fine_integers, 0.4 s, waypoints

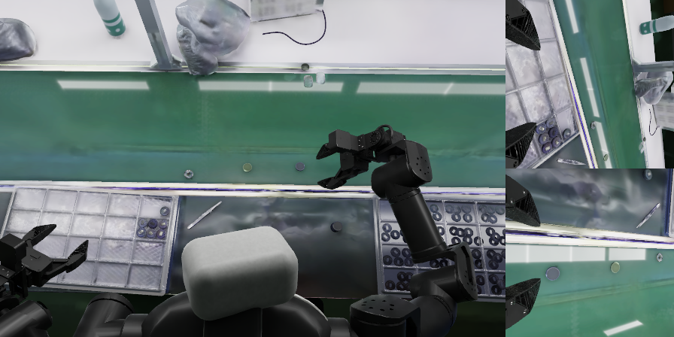R 469 -200 88, 4 56 -83, 100 1 5, 70. L 263 440 163, 74 -32 -59, -40 -92 0, 92. Camera 15 -37 1245, 37 2 -93, 2 -100 -1
46902,-20034,8830,-18731,-19229,-6281,6969,26341,43992,16283,25866,-5345,13197,9240

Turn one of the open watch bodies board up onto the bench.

50529,-15908,5286,-16372,-21345,-4477,6960,26341,43992,16283,25866,-5345,13197,9240
